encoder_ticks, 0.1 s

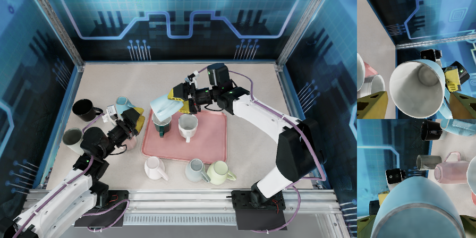R joints 28 94 69 -8 -59 56, 301 21 249, -3 96 -28, 7 -28 -96, 75. L joints -23 42 13 29 19 -83, 254 137 237, 75 -66 0, -9 -11 99, 60. Camera -115 0 850, 50 1 -87, 0 -100 -1
2369,3122,2831,1957,1374,2691,75,1788,2520,2196,2379,2259,1105,60

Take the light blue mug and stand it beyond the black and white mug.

2359,3132,2827,2150,1306,2875,53,1792,2513,2196,2406,2281,1108,60
